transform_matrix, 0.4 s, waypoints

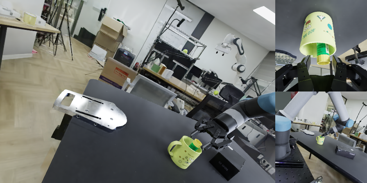R 495 200 125, -49 52 -70, -73 -68 0, 48. Camera 6 495 339, 94 2 -33, 18 -86 48
matrix: 0.476 -0.729 -0.492 0.495 -0.511 -0.685 0.520 0.200 -0.715 0.004 -0.699 0.125; gripper: 0.048

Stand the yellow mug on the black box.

matrix: 0.635 -0.731 -0.249 0.506 -0.683 -0.682 0.261 0.196 -0.361 0.005 -0.933 0.153; gripper: 0.052
